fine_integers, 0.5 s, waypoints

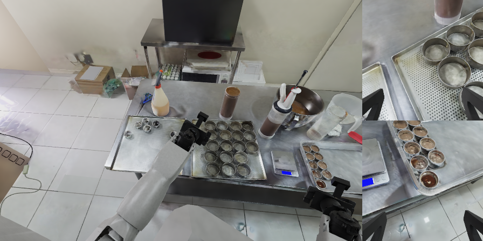R 593 -280 99, 77 -7 -63, 3 -99 15, 89. L 603 281 112, 79 8 -61, 0 -99 -14, 89. Base. Head 31 51. Camera 121 81 825, 53 33 -78, 53 -85 0
59257,-28006,9912,27289,1423,12881,8945,60268,28076,11239,-27108,973,-13249,8894,0,0,0,5473,8946

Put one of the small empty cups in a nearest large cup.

59262,-28001,9915,27280,1424,12906,8942,60268,28052,11238,-27109,979,-13252,8894,2487,-254,-404,5473,8930
